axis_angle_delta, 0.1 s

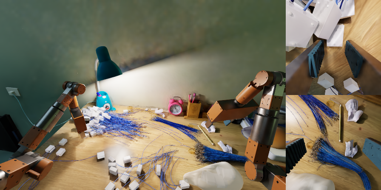R 547 -347 158, 37 7 -93, 18 -98 -1, 88. L 619 338 33, 0 -1 -100, -82 -57 0, 32. Base. Camera 51 3 574, 88 0 -47, 0 -100 0

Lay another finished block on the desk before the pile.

right position: 0.0 0.0 0.0
left position: 0.0 0.0 -0.7; gripper: 3.2
base: 0.0 0.0 0.0
